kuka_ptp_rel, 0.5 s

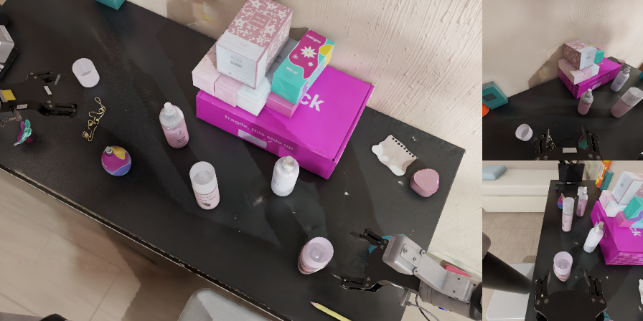R joints 53 72 -61 -116 50 21 52, 334 -73 191, 2 81 -58, 100 -2 1, 70. L joints 42 60 -62 -90 -32 32 -72, 367 535 229, 70 -39 -60, -48 -88 0, 70. Camera 120 31 1030, 32 17 -93, 46 -89 0

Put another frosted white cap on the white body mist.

R: PTP_REL {A1 -0.23, A2 -0.60, A3 -0.03, A4 -0.15, A5 0.16, A6 -0.28, A7 -0.03}
R: GRIP(70.4)
